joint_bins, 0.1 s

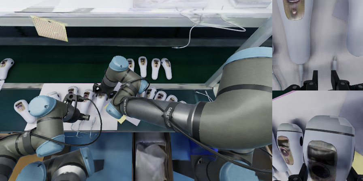R joints -30 -121 -97 -31 109 73, 397 208 86, -9 44 -89, -19 -89 -42, 61. L joints -72 -55 -153 -56 83 25, 269 293 73, 15 -10 -98, -15 -99 8, 25. Camera 77 4 757, 48 -1 -88, 0 -100 1

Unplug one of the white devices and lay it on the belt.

128 130 127 126 128 128 62 137 131 131 119 124 133 88
